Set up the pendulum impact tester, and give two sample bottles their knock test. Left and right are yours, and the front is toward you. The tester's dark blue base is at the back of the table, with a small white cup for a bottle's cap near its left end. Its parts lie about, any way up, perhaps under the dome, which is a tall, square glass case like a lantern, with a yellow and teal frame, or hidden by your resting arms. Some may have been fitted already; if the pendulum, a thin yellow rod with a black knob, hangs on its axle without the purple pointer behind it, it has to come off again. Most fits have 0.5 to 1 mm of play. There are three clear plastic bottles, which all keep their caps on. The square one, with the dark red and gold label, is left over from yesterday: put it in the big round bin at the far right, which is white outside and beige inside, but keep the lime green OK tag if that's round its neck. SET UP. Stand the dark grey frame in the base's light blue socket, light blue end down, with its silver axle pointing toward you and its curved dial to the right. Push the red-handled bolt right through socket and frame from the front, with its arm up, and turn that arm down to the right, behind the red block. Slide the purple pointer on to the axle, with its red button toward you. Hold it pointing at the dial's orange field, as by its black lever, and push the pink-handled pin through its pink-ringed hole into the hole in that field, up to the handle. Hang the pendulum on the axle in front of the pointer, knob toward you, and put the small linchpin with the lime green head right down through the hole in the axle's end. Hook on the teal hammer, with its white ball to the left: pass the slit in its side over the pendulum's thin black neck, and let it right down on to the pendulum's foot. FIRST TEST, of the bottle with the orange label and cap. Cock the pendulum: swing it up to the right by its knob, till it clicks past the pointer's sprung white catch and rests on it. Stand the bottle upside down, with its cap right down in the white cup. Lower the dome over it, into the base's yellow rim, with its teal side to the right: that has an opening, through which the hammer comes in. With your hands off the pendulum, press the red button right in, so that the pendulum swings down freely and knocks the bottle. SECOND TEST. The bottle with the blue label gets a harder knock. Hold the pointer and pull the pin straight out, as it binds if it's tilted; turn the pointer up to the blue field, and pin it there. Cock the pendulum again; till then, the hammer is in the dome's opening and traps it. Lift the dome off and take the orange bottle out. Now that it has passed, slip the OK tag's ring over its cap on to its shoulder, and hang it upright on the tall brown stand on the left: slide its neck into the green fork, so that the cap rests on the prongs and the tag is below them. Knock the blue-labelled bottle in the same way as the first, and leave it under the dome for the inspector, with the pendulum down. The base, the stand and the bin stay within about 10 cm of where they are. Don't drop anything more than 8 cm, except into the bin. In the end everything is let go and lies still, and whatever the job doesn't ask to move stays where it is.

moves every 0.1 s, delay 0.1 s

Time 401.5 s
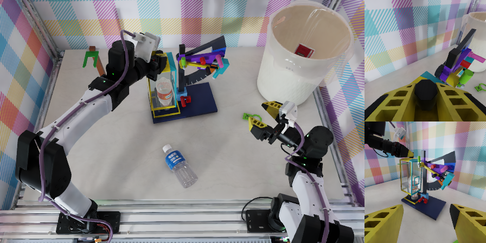C559 R552676363427494568568502574062 L483660410552533579584495447024

L497414494514500493490
L498426494514500493490
L498415493514500493490
L498411494513500493490
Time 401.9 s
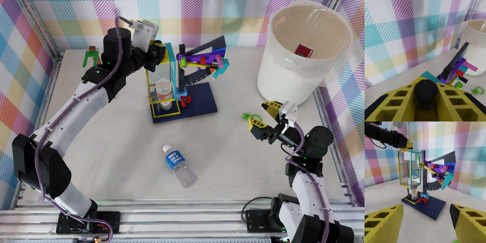C559 R552676363427494568568502574062 L483648410552531580585496447024

L498423495512500493490
L499423498512500493490
L494437510508500495490
L488439522506500496490
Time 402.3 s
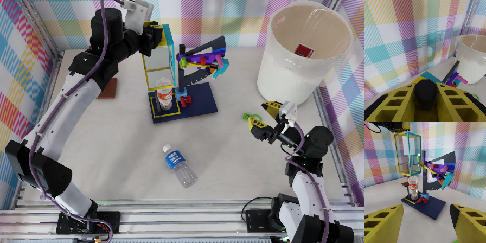C559 R552676363427494568568502574062 L482629409552527581584496447024

L481450530507501496490
L472464533507501496490
L471477532507502497490
L484481521507503498490
